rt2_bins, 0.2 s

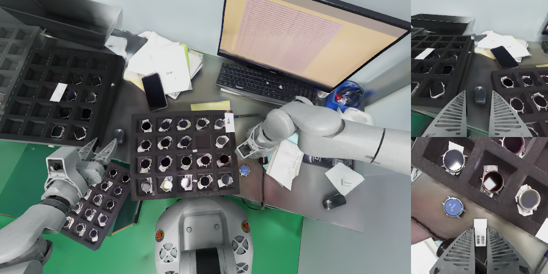R 494 -188 15, 0 0 -100, 89 46 0, 24. L 540 324 104, 76 -8 -64, -11 -99 0, 52. Base. Head -16 52. Camera 354 28 705, 29 -7 -95, -8 -100 5

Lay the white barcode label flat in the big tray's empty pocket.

0 126 128 132 127 129 129 207 128 128 128 128 128 128 140 128 128 128 128 128
